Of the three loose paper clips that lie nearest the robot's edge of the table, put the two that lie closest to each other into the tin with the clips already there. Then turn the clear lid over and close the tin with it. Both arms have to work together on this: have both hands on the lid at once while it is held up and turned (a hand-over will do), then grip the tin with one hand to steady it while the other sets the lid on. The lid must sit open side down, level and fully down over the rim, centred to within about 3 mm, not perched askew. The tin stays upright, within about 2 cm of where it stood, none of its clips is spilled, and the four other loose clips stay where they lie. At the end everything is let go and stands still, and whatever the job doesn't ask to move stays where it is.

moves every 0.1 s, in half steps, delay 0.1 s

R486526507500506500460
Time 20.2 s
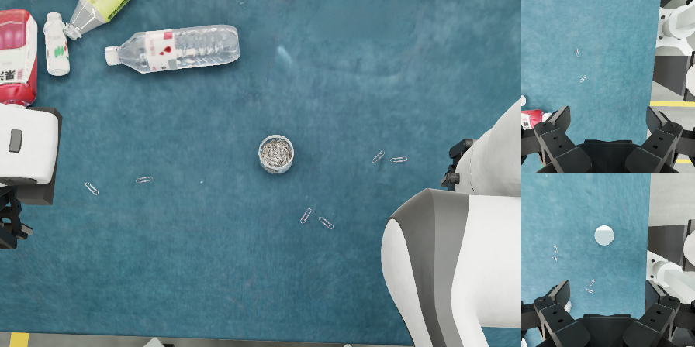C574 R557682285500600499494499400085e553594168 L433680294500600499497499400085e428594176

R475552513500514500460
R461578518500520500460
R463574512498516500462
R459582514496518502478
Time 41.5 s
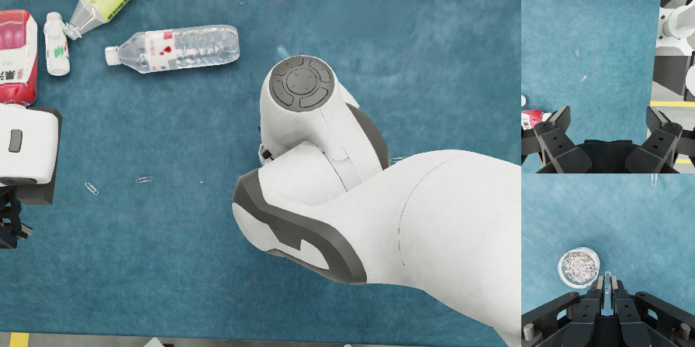C574 R513735319501600502563501422007e551595240 L433680294500600499497499400085e428594176

R468508546496520500494
R474514535496518500494
R479516527496516500494
R481516521498514500494
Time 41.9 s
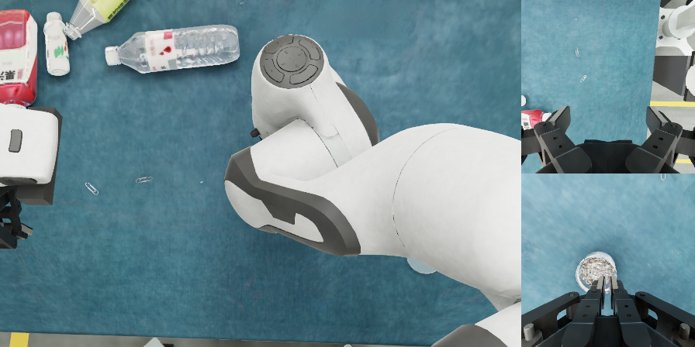C574 R510736324500600501554501416007e551598245 L433680294500600499497499400085e428594176

R483512521498512500494
R481510521500512500494
R481510523500512500494
R481506521500508500494
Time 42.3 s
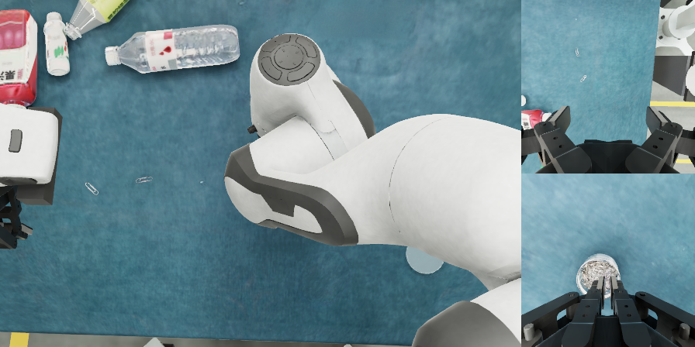C574 R509739325500600500548500412007e551599248 L433680294500600499497499400085e428594176

R481502521
R483498519
R485494517
R485494515
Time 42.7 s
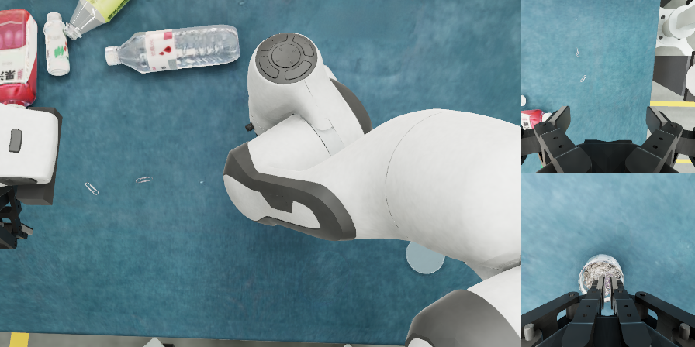C574 R509741326500600500545500411007e551601250 L433680294500600499497499400085e428594176

R485492515
R487494513
R492496506
hold
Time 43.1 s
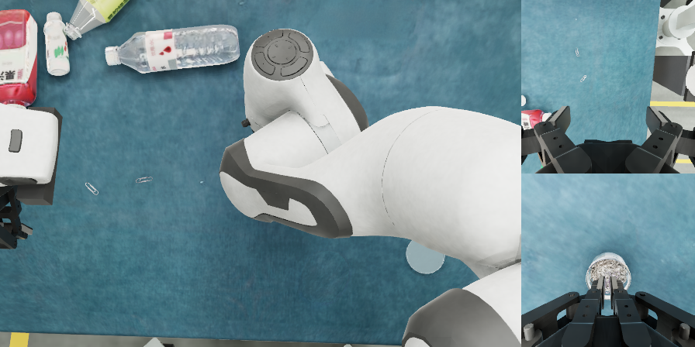C574 R507740328500600501545501411007e551601250 L433680294500600499497499400085e428594176

hold
hold
hold
hold
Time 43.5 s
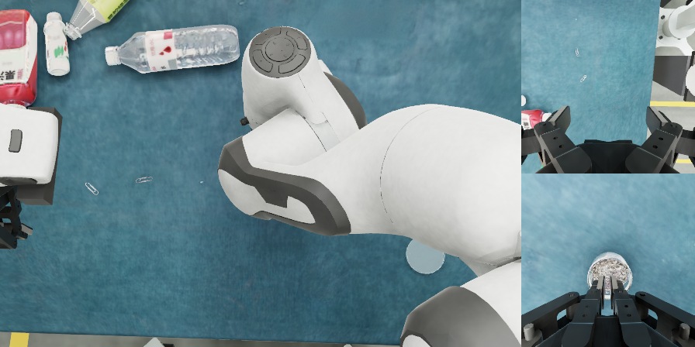C574 R507740328500600500545500411007e550601251 L433680294500600499497499400085e428594176

hold
hold
R500498500500500500514
R500498500500500500514
R500498500500500500514
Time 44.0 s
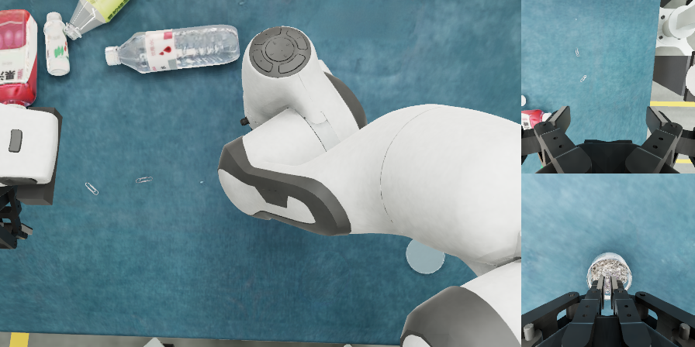C574 R507740328500600500545500411012e550601251 L433680294500600499497499400085e428594176

hold
hold
hold
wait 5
R517480485500508500540 L524512503492492496500
